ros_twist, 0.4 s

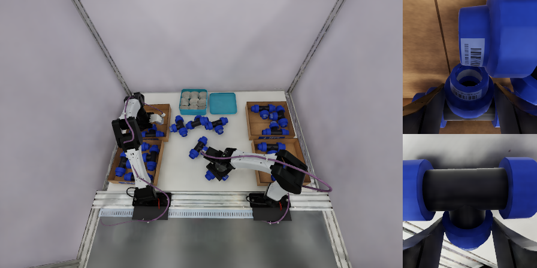R 129 -69 33, 14 13 -98, 69 -72 0, 55. L 441 425 36, -1 1 -100, -100 -3 1, 55. Camera -159 -4 981, 49 5 -87, 1 -100 -5

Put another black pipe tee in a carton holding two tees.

right_twist: {linear: {x: 0.001, y: -0.027, z: 0.091}, angular: {x: -0.05, y: 0.04, z: 0.07}}
right_gripper: {position: 0.014}
left_twist: {linear: {x: -0.004, y: 0.000, z: 0.013}, angular: {x: -0.01, y: 0.02, z: 0.00}}
left_gripper: {position: 0.070}
